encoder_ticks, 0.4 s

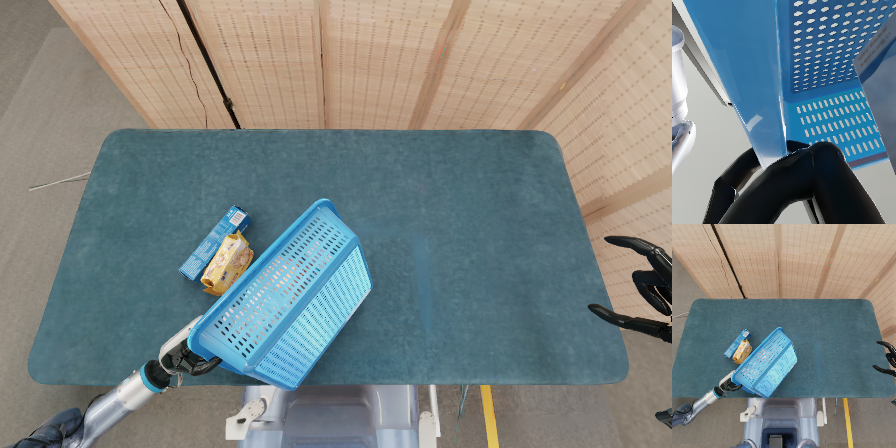R joints 10 -45 5 -94 -94 94 24, 360 -387 335, 44 66 -60, 71 16 69, 100, tips -26 71 136, -32 156 134, -34 78 85, -46 79 69, -62 78 62. L joints -23 -95 17 -52 111 99 -113, 235 174 198, -18 -66 73, 92 -36 -11, 3, tips 15 99 103, 38 111 128, 37 79 83, 48 81 66, 63 82 57. Camera 263 -12 733, 38 1 -92, 3 -100 1
2157,1538,2108,981,974,3114,2320,100,-26,71,136,-32,156,134,-34,78,85,-46,79,69,-62,78,62,1787,962,2238,1455,3307,3171,761,3,15,99,103,38,111,128,37,79,83,48,81,66,63,82,57

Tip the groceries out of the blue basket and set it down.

2157,1538,2108,981,974,3114,2320,100,-26,71,136,-32,156,134,-34,78,85,-46,79,69,-62,78,62,1735,961,2213,1238,3289,3075,964,0,15,99,103,38,110,128,37,79,83,48,81,66,63,82,57
